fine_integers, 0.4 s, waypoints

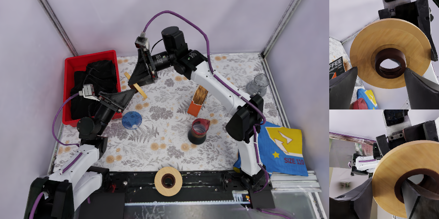R 283 144 368, -30 95 -12, 36 -1 -93, 43. L 283 159 312, 76 -54 35, -51 -17 84, 71. Camera -110 27 892, 48 1 -88, -1 -100 -2
28304,14357,36837,-16041,-5430,-338,4260,28350,15900,31169,12604,3276,12162,7070

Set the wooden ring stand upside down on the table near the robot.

28305,14357,36838,-16041,-5431,-339,0,28525,15999,32436,12304,3064,12600,6988
